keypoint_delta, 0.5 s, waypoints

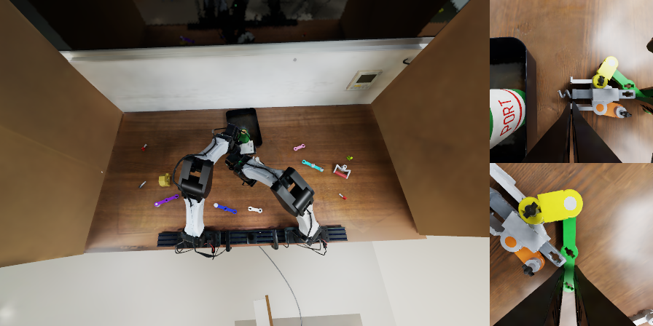R 18 892 264, 18 98 12, 75 -6 -66, 14. L -5 871 380, 52 85 4, 8 0 -100, 3. Camera 910, -1 93 37, 100 1 0

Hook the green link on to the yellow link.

R499501501488501511511499491 L499499502496502508496502499
